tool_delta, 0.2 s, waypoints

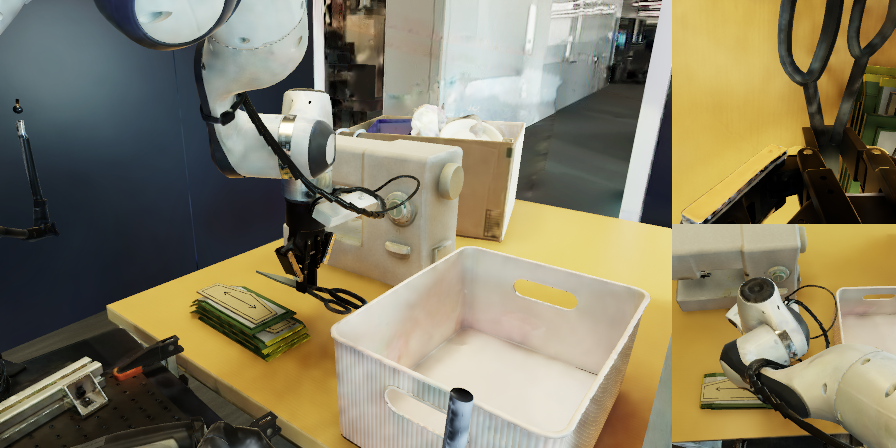R -55 416 844, -2 100 0, -60 -2 -80, 24. Camera 493, 0 33 94, 100 0 0

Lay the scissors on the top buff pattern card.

R466532491501502506476
